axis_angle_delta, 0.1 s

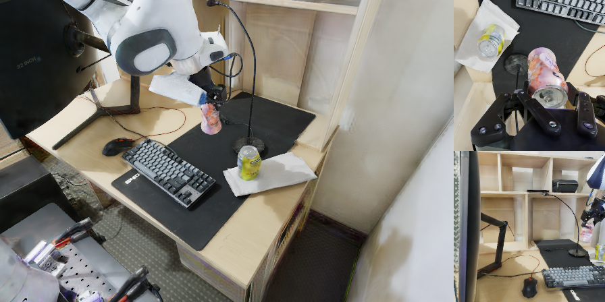R 587 -40 261, 43 9 -90, -9 99 5, 65. Camera 96 -457 623, 62 44 -65, 58 -81 0

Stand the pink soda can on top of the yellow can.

position: 0.8 -3.6 0.3; rotation: -0.55 0.77 -0.33 0.9; gripper: 6.4
